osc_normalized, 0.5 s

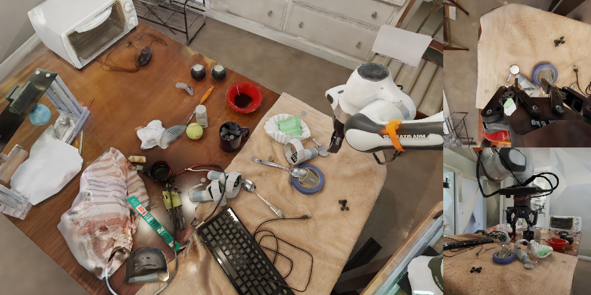R 492 -55 146, -4 -3 -100, -46 89 -1, 62. Camera 359 546 1046, 35 -30 -89, -65 -76 0

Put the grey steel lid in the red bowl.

[0.046, -0.108, -0.169, 0.027, -0.023, 0.061, -0.40]
